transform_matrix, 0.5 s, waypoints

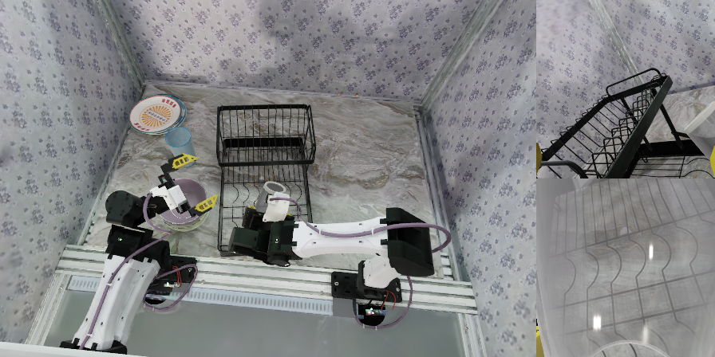R 148 1 142, 79 13 -60, -1 -97 -23, 77. L 157 157 296, 53 -83 16, -69 -53 -49, 92. Camera -195 -22 947, 49 3 -87, 9 -100 1
right matrix: 0.610 -0.010 0.792 0.148 -0.191 -0.972 0.135 0.001 0.769 -0.234 -0.595 0.142; gripper: 0.077
left matrix: -0.493 -0.690 0.530 0.157 -0.153 -0.531 -0.834 0.157 0.856 -0.492 0.156 0.296; gripper: 0.092

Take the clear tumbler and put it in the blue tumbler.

right matrix: 0.756 -0.111 0.644 0.140 -0.331 -0.915 0.230 -0.004 0.564 -0.388 -0.729 0.173; gripper: 0.064
left matrix: -0.677 -0.671 0.302 0.106 -0.020 -0.393 -0.919 0.132 0.736 -0.628 0.253 0.329; gripper: 0.093
